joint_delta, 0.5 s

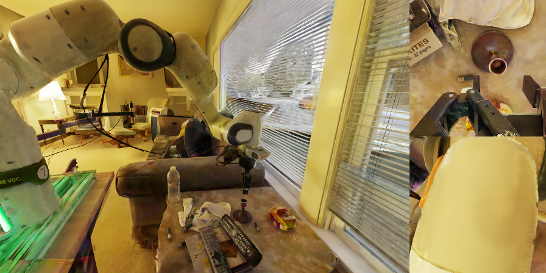R joints 5 61 5 -81 -7 142 38, 698 113 157, 0 0 -100, 40 92 0, 56. Camera 346 -469 579, 26 93 -27, 96 -26 2

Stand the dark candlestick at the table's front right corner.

R500520502526502488504501
